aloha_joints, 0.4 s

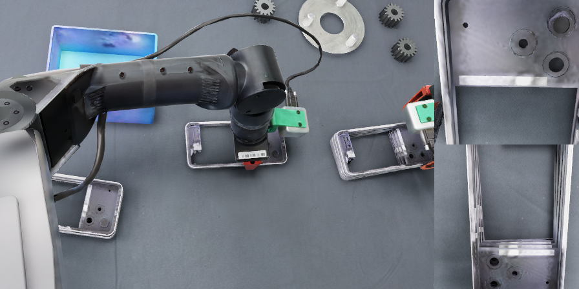R joints 25 125 -59 -11 -73 -28, 368 -263 94, -2 19 -98, 100 6 -1, 93. L joints -16 166 -84 26 76 7, 397 11 15, 0 -19 -98, -100 1 -1, 80. Camera 163 197 696, 31 -19 -93, -9 -98 17
[-0.280, 2.902, -1.465, 0.450, 1.325, 0.122, 0.85, 0.431, 2.178, -1.038, -0.194, -1.276, -0.484, 0.99]

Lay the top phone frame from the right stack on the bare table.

[-0.305, 2.892, -1.436, 0.430, 1.334, 0.104, 0.72, 0.405, 2.198, -1.053, -0.220, -1.268, -0.481, 1.00]
